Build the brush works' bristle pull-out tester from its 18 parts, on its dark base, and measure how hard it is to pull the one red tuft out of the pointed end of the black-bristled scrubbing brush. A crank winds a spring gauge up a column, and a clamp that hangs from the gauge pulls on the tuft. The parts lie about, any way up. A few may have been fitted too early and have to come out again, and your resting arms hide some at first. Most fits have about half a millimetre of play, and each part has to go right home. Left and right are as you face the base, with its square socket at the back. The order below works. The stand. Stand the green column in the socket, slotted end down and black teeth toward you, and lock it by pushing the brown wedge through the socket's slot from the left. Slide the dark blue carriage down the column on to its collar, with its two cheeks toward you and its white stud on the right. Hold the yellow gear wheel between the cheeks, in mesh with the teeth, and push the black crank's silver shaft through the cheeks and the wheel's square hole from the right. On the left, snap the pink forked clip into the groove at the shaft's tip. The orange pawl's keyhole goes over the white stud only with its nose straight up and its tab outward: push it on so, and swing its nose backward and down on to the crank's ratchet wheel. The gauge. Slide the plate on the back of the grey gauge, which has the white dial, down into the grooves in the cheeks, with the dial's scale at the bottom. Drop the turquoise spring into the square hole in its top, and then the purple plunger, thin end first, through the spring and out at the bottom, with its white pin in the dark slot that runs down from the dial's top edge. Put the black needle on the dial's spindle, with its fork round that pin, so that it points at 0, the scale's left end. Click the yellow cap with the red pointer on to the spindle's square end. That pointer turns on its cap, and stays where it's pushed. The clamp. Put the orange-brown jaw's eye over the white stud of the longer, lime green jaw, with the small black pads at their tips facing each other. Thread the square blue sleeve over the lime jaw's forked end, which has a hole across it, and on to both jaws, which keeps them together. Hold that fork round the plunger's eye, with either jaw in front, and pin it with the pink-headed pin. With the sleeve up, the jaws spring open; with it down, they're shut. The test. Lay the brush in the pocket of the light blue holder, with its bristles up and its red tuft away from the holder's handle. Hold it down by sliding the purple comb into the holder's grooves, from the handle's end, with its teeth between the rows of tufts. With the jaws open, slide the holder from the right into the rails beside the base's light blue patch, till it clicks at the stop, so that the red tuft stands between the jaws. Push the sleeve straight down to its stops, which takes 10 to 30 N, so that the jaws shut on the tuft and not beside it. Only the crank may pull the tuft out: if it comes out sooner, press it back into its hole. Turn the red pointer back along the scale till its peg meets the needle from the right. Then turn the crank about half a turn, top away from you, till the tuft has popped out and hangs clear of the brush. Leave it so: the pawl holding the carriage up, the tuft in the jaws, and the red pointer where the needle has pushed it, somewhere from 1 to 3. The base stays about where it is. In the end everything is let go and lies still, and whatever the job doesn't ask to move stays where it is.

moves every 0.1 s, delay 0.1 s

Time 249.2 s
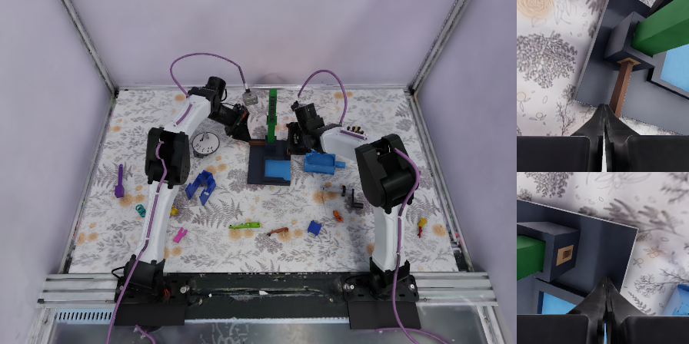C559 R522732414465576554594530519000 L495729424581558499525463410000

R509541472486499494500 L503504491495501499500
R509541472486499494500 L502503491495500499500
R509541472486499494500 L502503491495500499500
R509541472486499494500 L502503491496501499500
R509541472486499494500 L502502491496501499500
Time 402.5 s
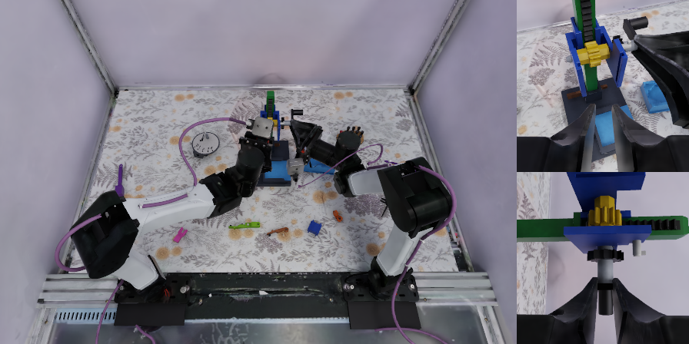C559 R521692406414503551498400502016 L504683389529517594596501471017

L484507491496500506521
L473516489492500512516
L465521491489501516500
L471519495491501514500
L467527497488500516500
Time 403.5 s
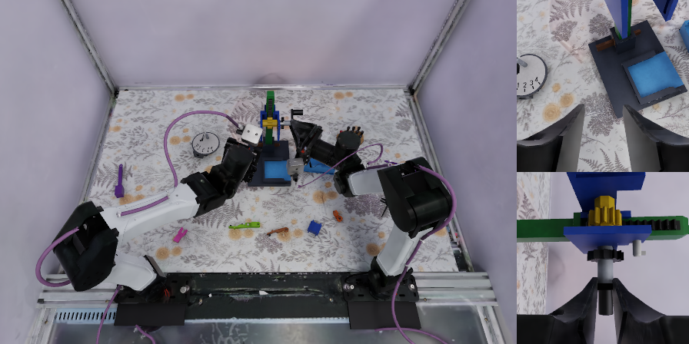C559 R521692406414503551498400502016 L488695384523543587593517467038

L464526491486501514500
L464527488484501514500
L468522489486501512500
L465523486484501512500
L464523483483501512500
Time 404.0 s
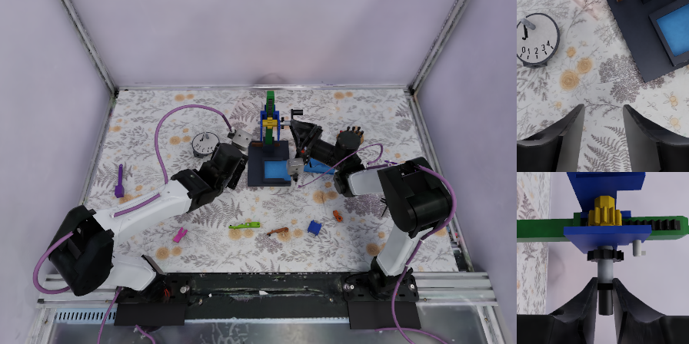C559 R521692406414503551498400502016 L477704380516560578589524462038

L467520484485501510500
L465521481483500510500
L464522477482500510500
L468519479483500509500
L466519475482500509500
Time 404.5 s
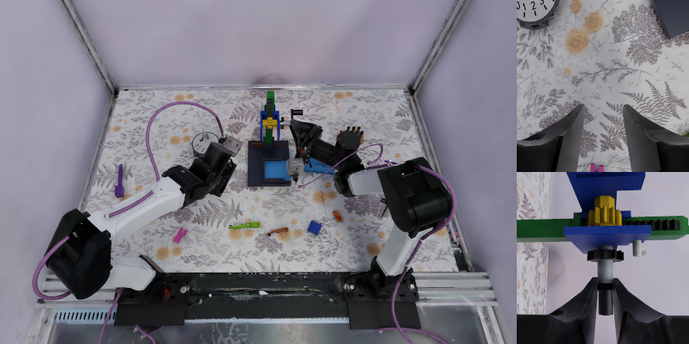C559 R521692406414503551498400502016 L466711375510575565587526458038

L465519471480500509500
L469516474482500507500
L468516469480500507500
L468516465479500506500
L472514468481500505500
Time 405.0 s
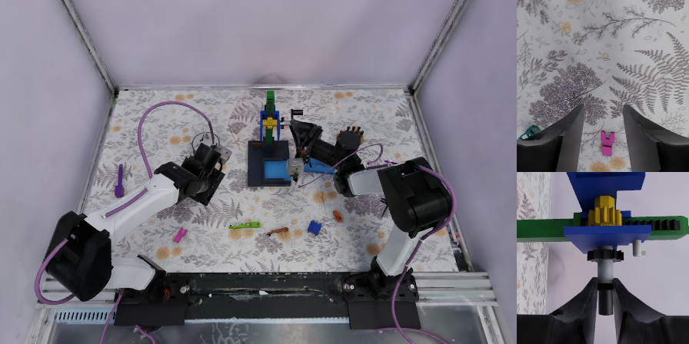C559 R521692406414503551498400502016 L457717367503587549586523454038

L471513464480499505500
L471513461478499504500
L475510466481499504500
L475510463479498503500
L479508463480499502500
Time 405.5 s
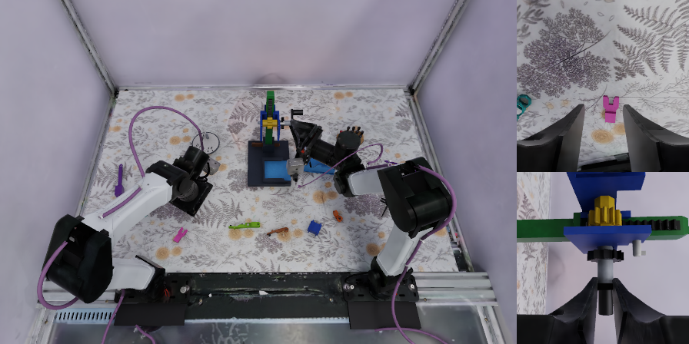C559 R521692406414503551498400502016 L448721356500596529586515451038

L479508462480498501500
L484506470484499502500
L487505473486499501500
L489505476487499501500
L488506477487499500500
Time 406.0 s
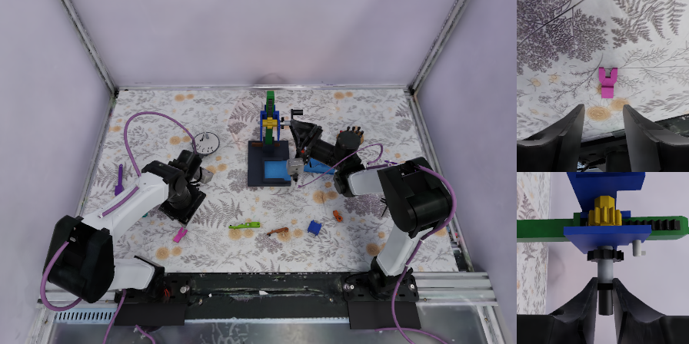C559 R521692406414503551498400502016 L444724348499599514587508451038

L489505478488498501500
L491504481490499501500
L492505483491499501500
L492507484491499501500
L492508485492499501500
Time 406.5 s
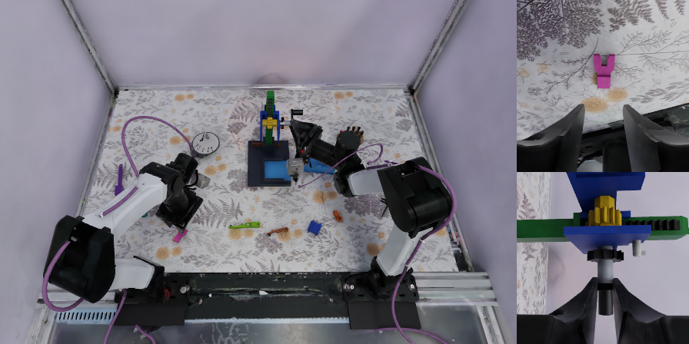C559 R521692406414503551498400502016 L442726343499600507588504452038

L493508485492499501500
L494506488493500501500
L495504491494500501500
L495502493495499501500
L495502494495499501500
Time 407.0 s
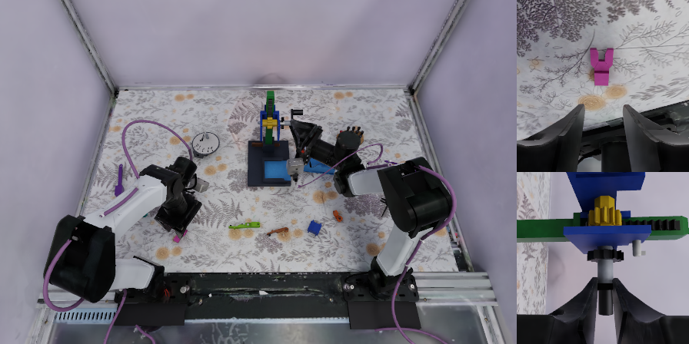C559 R521692406414503551498400502016 L441727341499600504588502452038

L495502494495499501500
L496502493495499501500
L496502493495500501500
L497502494496500501500
L498501495
L499500497
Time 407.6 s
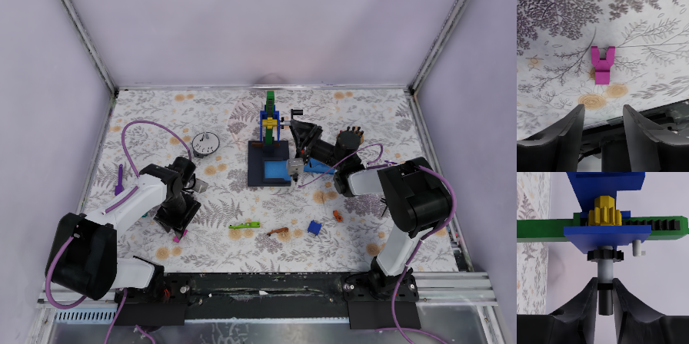C559 R521692406414503551498400502016 L440728340499600501588501453038

L499500498
hold
hold
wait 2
L500509501
L500516501
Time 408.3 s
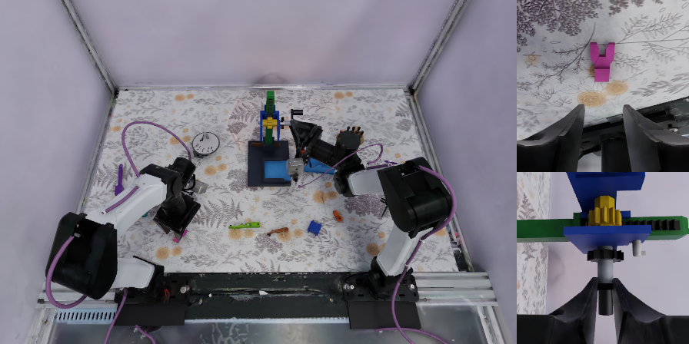C559 R521692406414503551498400502016 L440728339499600499588501453038

L500521501500501500500
L502516506
L504513510504501498500
L504511512505501498500
L504511510505500498500
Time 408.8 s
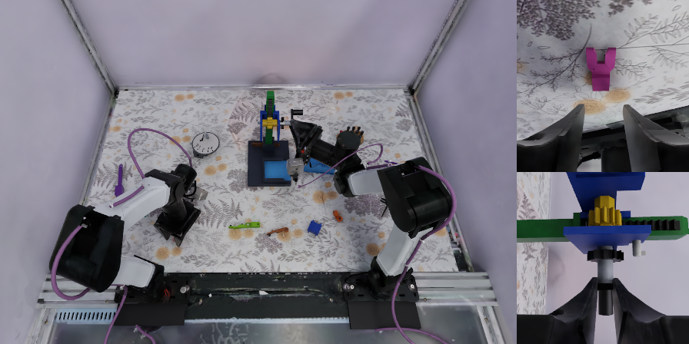C559 R521692406414503551498400502016 L439734337497600495588500452038

L503510509504500498500
L503509509504500498500
L503509509504500498500
L503508508504500499500
L503507508503500499500
